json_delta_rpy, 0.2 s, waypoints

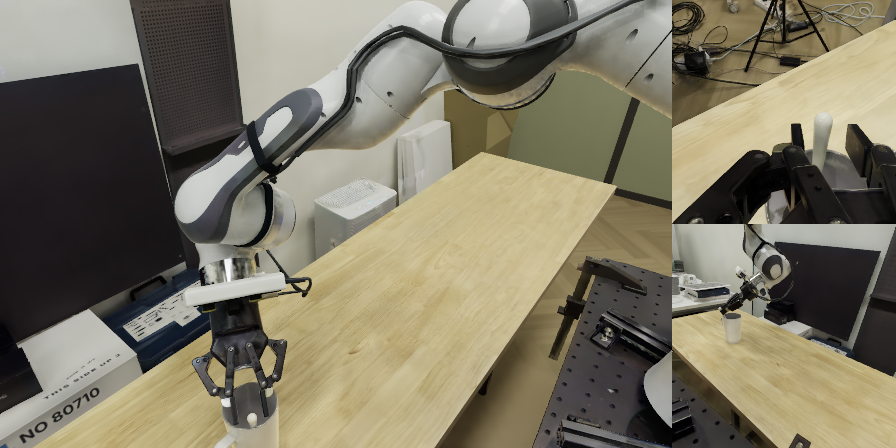R 502 296 154, -63 49 -60, 61 79 0, 34. Camera 174 546 707, 50 -69 -52, -81 -58 0

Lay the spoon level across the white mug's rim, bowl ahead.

{"arm": {"position": {"x": -5.1, "y": 2.2, "z": -0.1}, "rotation": {"roll": 0.2, "pitch": 0.4, "yaw": -0.4}, "grip": 0.39}}
